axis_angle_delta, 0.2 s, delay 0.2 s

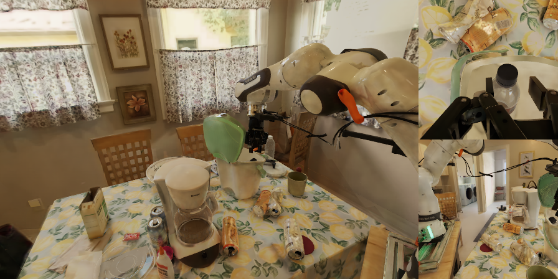R 613 -247 254, -15 31 -94, 38 90 23, 47. Camera 156 550 687, 64 -67 -37, -74 -67 -7

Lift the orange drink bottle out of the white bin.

position: 0.4 0.0 -0.2; rotation: -0.34 0.65 -0.68 0.4; gripper: 4.7
